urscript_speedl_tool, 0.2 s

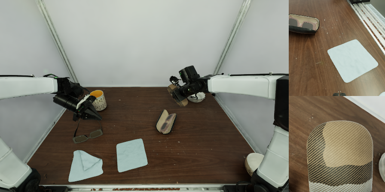R 208 436 546, -10 75 66, 84 -29 46, 63. L -207 409 340, 85 48 -21, -23 -1 -97, 0. Camera 580, 0 63 77, 100 0 0

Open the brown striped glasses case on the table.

speedl(in_tool([0.044, -0.113, -0.008, 0.24, 0.06, 0.41]), a=5) # right
rq_move(102) # right
speedl(in_tool([0.000, 0.000, 0.000, 0.00, 0.00, 0.00]), a=5) # left
rq_move(255) # left
